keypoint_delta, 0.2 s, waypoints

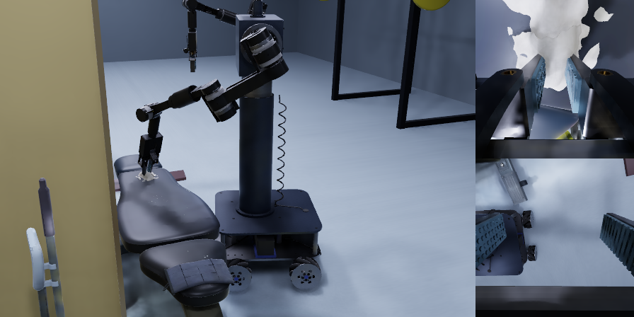R -240 483 2704, -1 100 -1, -2 1 100, 84. L -427 863 2185, -22 94 27, -76 0 -65, 19. Base. Camera 888, 0 34 94, 100 0 0

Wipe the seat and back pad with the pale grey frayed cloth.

R500500500500500500500500500 L509500478504500503497500497
